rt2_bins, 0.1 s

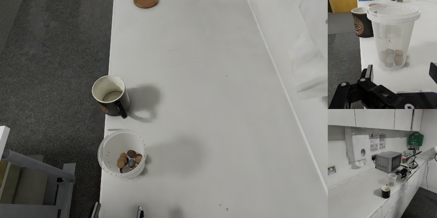R 648 -15 69, 17 94 -29, 98 -18 0, 88. Camera 745 -30 546, 3 45 -89, 100 -7 0

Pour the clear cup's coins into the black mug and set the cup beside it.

0 128 135 127 128 128 128 0
